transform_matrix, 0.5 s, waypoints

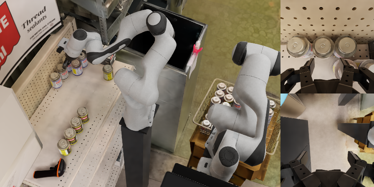R -331 -242 309, 1 1 -100, 100 -1 1, 85. L 133 753 133, -1 41 -91, 100 1 -1, 53. Camera -913 -152 1762, 52 21 -83, 38 -92 0
right matrix: 0.007 1.000 0.015 -0.331 1.000 -0.007 0.008 -0.242 0.008 0.015 -1.000 0.309; gripper: 0.085
left matrix: -0.006 1.000 -0.009 0.133 0.912 0.009 0.409 0.753 0.409 -0.005 -0.912 0.133; gripper: 0.053

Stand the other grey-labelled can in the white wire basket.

left matrix: -0.004 1.000 0.003 0.122 0.914 0.002 0.406 0.787 0.406 0.004 -0.914 0.131; gripper: 0.052
